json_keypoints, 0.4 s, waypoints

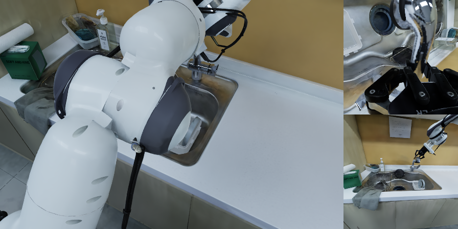R 745 96 516, 12 60 -79, 25 75 61, 29. Camera 4 -240 1051, 60 29 -74, 44 -90 0
{"arm": {"points": [730.5, 23.6, 610.7, 738.4, 77.2, 500.9, 750.9, 114.3, 530.9]}}

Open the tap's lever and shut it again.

{"arm": {"points": [725.8, -6.6, 637.1, 735.6, 36.7, 520.2, 751.0, 90.4, 562.4]}}
